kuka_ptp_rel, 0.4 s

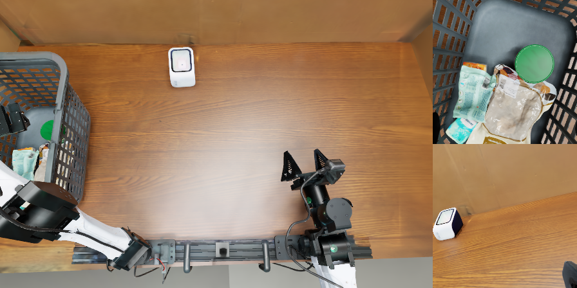R joints 5 2 0 -3 -4 18, 245 -217 181, 99 16 -5, 13 -93 -33, 99. L joints 48 114 127 -83 8 28, 315 553 262, 32 16 -93, 34 -94 -4, 94. Camera 37 40 896, 32 -3 -95, -3 -100 2

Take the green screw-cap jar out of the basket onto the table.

L: PTP_REL {A1 -2.95, A2 10.26, A3 7.50, A4 -6.22, A5 -0.49, A6 7.83}
L: GRIP(91.8)
